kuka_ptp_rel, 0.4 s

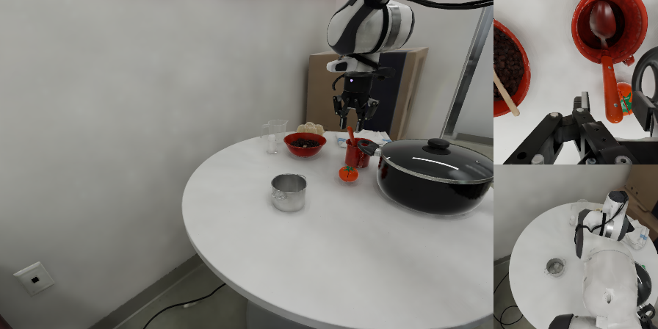R joints -5 42 -12 -83 10 124 -124, 700 -172 150, 0 0 -100, -96 -27 0, 43. Camera 161 398 412, 83 -32 -46, -39 -92 -6

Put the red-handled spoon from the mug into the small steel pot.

PTP_REL {A1 -0.22, A2 0.74, A3 0.25, A4 0.09, A5 0.03, A6 0.68, A7 -0.02}
GRIP(44.5)
